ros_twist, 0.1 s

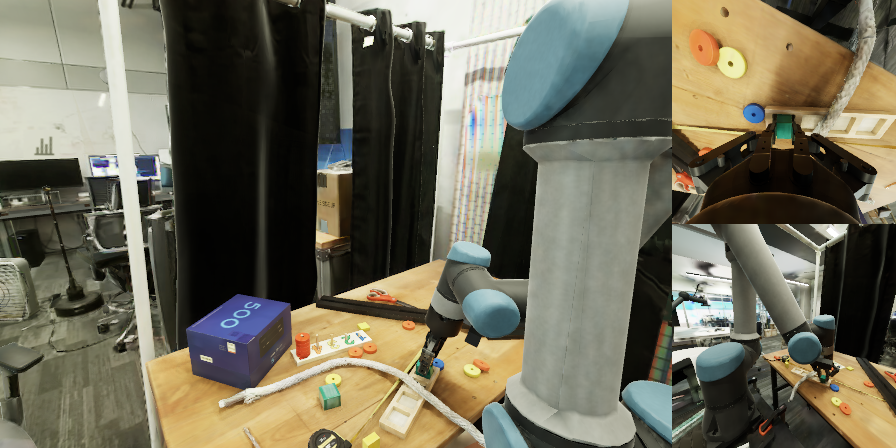R 388 -117 39, 25 6 -97, -23 97 0, 22. Camera 54 478 541, 70 -67 -25, -69 -72 -2

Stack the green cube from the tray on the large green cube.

twist: {linear: {x: 0.001, y: 0.000, z: 0.051}, angular: {x: 0.00, y: 0.00, z: 0.00}}
gripper: {position: 0.014}
